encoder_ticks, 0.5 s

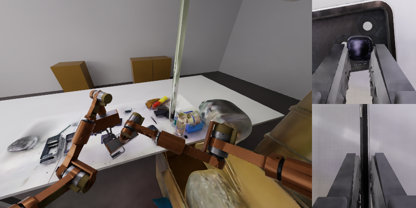R joints 13 102 34 -54 29 72 29, 740 216 89, 39 35 -85, 67 -74 0, 4. L joints -9 91 -86 -74 -5 132 -57, 798 300 123, 0 0 -100, 53 -85 0, 8. Base. Camera 368 0 648, 82 0 -57, 0 -100 0
2197,3205,2434,1433,2382,2863,2377,4,1943,3088,1073,1203,1988,3545,1399,8,0,0,2048

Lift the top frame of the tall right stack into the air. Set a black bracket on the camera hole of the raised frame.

2199,3211,2434,1440,2380,2862,2377,0,1947,3088,1073,1204,1989,3539,1399,3,0,0,2048
